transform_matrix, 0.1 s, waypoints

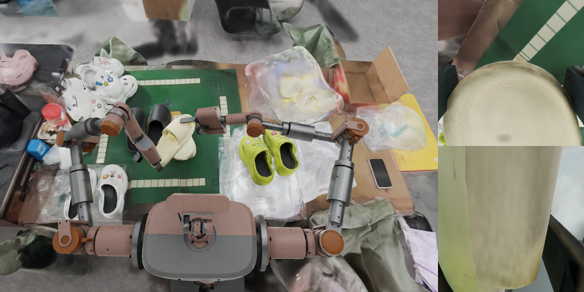R 461 89 1020, 8 95 -30, 3 30 96, 36. L 303 202 982, -14 -16 -98, 73 65 -21, 74. Camera -141 -40 1900, 49 -1 -87, 1 -100 2
right matrix: -0.997 0.027 0.079 0.461 0.083 0.295 0.952 0.089 0.003 0.955 -0.296 1.020; gripper: 0.036
left matrix: -0.668 0.731 -0.135 0.303 0.743 0.648 -0.165 0.202 -0.033 -0.211 -0.977 0.982; gripper: 0.074

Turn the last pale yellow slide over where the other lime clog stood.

right matrix: -0.996 0.027 0.079 0.461 0.084 0.289 0.954 0.089 0.003 0.957 -0.290 1.021; gripper: 0.000
left matrix: -0.670 0.729 -0.139 0.296 0.742 0.651 -0.159 0.213 -0.025 -0.209 -0.977 1.002; gripper: 0.078
